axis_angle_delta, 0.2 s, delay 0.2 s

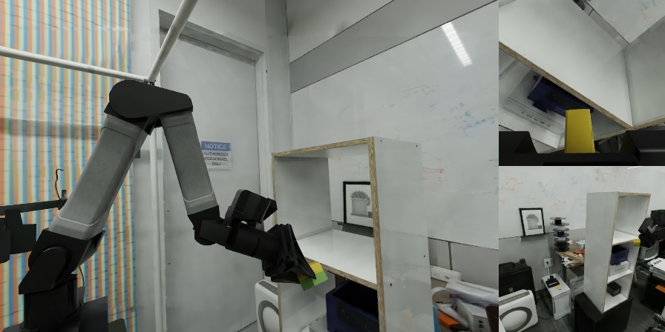R 423 -150 2, 89 -13 -45, 19 -78 60, 29. Camera 67 -453 236, 58 81 4, 81 -58 -4

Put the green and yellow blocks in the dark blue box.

position: 0.5 -2.2 -4.1; rotation: -0.85 0.10 0.51 22.5; gripper: 1.8
